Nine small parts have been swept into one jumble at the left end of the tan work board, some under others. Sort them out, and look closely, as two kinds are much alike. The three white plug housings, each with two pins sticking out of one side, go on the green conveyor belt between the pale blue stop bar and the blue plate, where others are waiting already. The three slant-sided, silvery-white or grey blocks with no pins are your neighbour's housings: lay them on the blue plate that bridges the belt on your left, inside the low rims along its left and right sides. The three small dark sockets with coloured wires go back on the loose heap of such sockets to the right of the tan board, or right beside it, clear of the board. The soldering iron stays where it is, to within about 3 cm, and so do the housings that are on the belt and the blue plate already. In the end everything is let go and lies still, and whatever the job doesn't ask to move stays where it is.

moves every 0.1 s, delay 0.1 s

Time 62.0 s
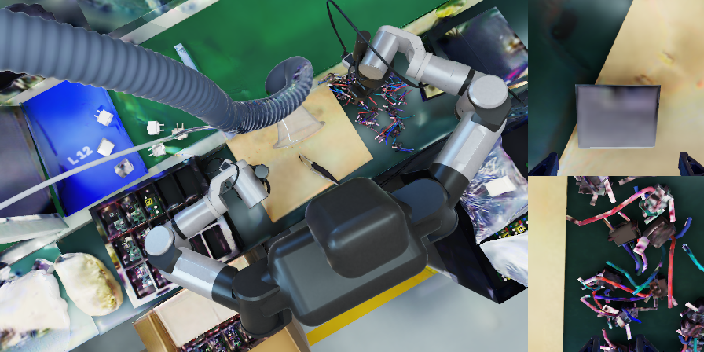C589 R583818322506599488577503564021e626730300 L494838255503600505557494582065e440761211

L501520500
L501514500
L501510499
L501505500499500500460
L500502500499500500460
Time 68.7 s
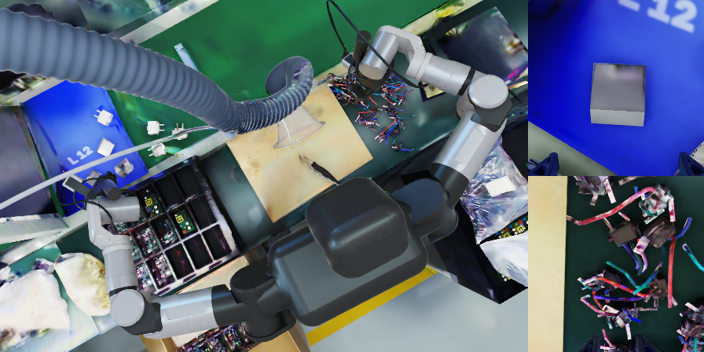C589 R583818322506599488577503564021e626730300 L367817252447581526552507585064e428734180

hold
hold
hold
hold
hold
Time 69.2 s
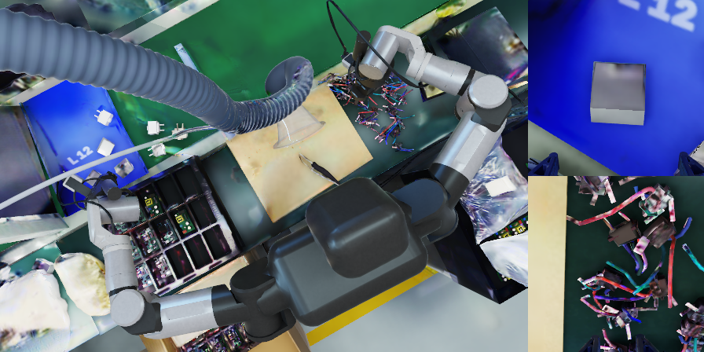C589 R583818322506599488577503564021e626730300 L368817252447581526552507585064e428734180

hold
hold
hold
hold
hold
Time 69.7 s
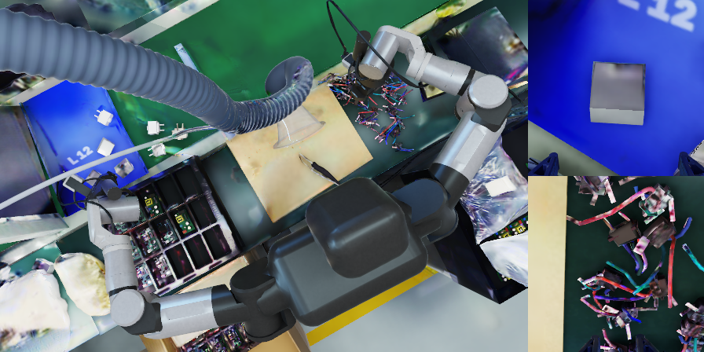C589 R583818322506599488577503564021e626730300 L368817253447581526552507585064e428734180

done
